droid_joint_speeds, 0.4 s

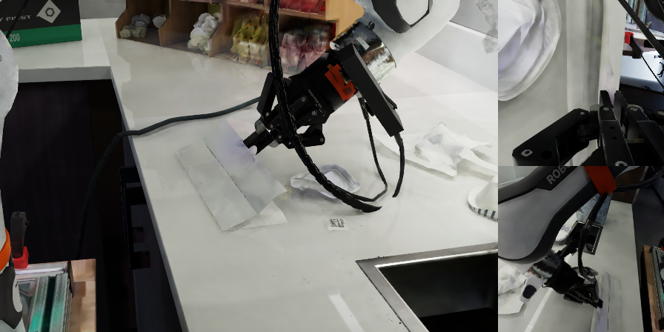R joints 28 36 5 -95 18 83 -69, 339 326 54, -80 -9 -59, -59 -5 81, 9. Camera 159 -564 395, 17 91 -38, 98 -19 0

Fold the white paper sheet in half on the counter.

[0.01, 0.01, -0.02, 0.01, 0.01, -0.02, -0.01, 1.00]
